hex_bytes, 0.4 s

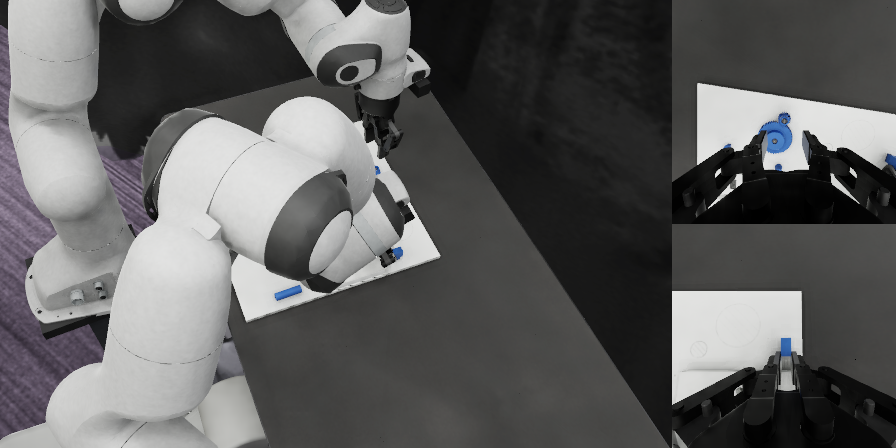R 91 1098 746, 35 93 14, 37 0 -93, 11. L 77 1035 962, 0 100 0, 50 0 -87, 40. Camera 1140, 0 80 59, 100 0 0

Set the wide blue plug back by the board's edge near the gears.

7EB7FB831800800800FFC80080080080080080087F
